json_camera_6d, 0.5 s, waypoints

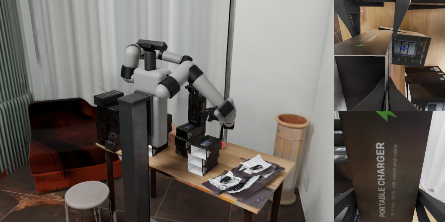R 228 5 1991, -75 -23 62, 66 -26 70, 67. L 180 -81 1961, 13 94 32, -64 33 -69, 3. Camera 969, 0 -94 -34
{"right": {"position": [0.228, 0.005, 1.991], "rotation": [0.000, -0.939, -0.345, 0.661, -0.259, 0.705], "gripper": 0.067}, "left": {"position": [0.180, -0.081, 1.961], "rotation": [0.755, 0.113, -0.646, -0.643, 0.325, -0.694], "gripper": 0.003}}

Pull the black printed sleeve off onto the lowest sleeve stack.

{"right": {"position": [0.229, 0.007, 1.990], "rotation": [0.001, -0.940, -0.341, 0.661, -0.256, 0.706], "gripper": 0.062}, "left": {"position": [0.180, -0.081, 1.960], "rotation": [0.754, 0.115, -0.647, -0.644, 0.325, -0.693], "gripper": 0.000}}
